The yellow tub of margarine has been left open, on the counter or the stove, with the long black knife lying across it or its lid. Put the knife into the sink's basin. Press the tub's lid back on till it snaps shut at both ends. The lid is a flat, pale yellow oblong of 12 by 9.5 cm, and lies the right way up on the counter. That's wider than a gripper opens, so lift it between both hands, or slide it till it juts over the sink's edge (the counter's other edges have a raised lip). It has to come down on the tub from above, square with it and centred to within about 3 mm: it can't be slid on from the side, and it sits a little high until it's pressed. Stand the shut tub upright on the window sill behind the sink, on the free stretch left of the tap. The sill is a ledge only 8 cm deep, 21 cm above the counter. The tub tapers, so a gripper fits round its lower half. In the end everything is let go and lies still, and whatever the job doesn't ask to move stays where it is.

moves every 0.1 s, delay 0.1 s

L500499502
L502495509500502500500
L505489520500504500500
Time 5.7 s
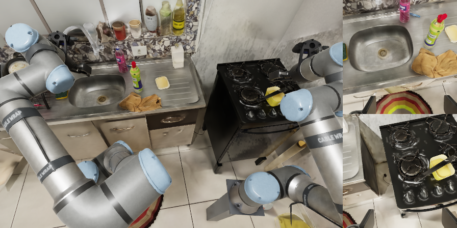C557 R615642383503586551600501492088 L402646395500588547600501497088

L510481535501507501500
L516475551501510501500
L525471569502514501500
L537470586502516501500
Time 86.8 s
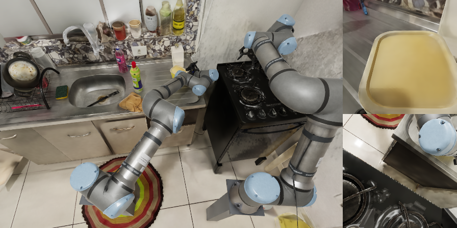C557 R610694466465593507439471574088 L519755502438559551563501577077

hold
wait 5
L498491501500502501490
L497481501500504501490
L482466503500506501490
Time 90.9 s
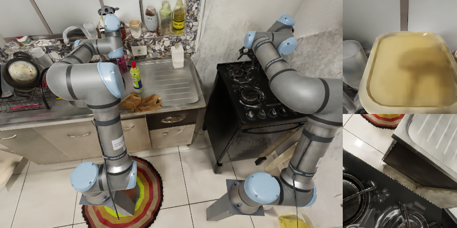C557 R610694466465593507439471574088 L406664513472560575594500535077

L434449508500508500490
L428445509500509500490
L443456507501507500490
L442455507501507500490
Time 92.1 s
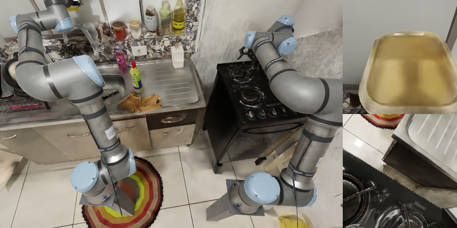C557 R610694466465593507439471574088 L361630517487559580599500517077

L487493502
L493497502
L496500501
L498501501
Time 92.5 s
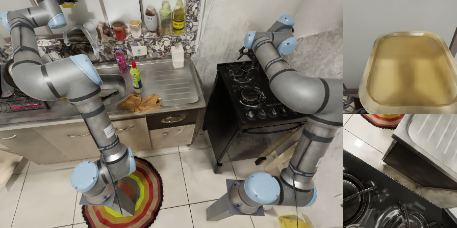C557 R610694466465593507439471574088 L358628517488559580599500515077

L499501501
hold
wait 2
L490514507
L464550522
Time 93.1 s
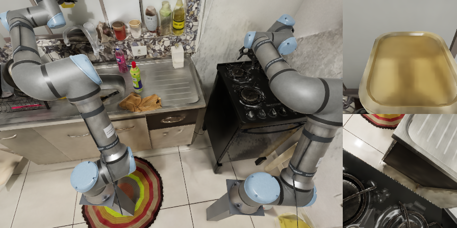C557 R610694466465593507439471574088 L358628517488559580599500515077

L428600538
L433594535
L408633538
L429604527
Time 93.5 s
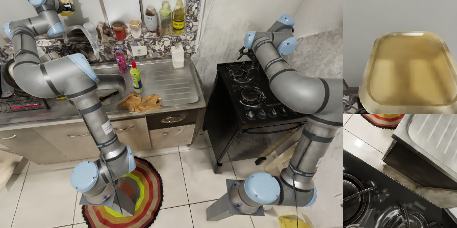C557 R610694466465593507439471574088 L343649525488559580599500515077

L414633524
L435602515
L429616510
L448586505
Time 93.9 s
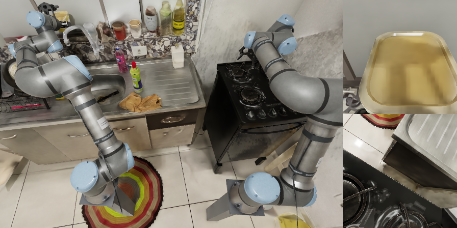C557 R610694466465593507439471574088 L326674529488559580599500515077

L455577502
L470552501
L481533500
L490518500
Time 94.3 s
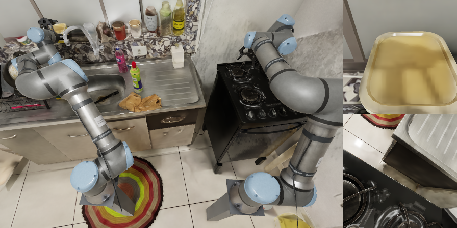C557 R610694466465593507439471574088 L314694530488559580599500515077

L495508500
L498503500
hold
hold
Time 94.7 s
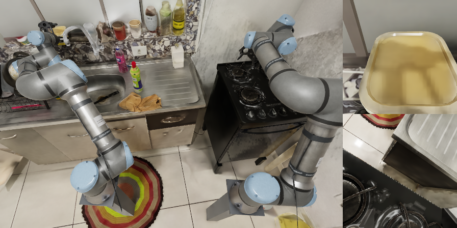C557 R610694466465593507439471574088 L313696529488559580599500515077

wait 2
L500502503
L500504506
L499505509
L499506511
L501506509
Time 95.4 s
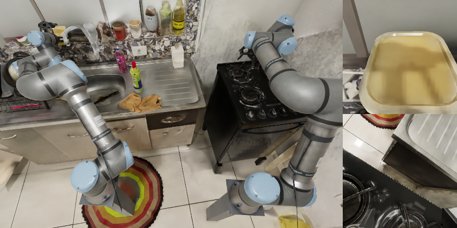C557 R610694466465593507439471574088 L312697531488559580599500515077

L501506509
L501507508
L501507507
L501507507
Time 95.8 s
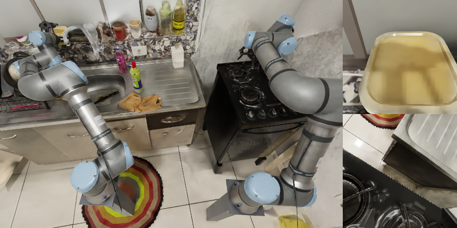C557 R610694466465593507439471574088 L312698533488559580599500515077

L501507506
L501506505
L501506504
L501505503
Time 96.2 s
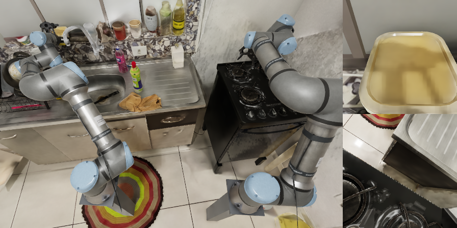C557 R610694466465593507439471574088 L312700534488559580599500515077

L501505503
L502505502
L502505502
L502505502
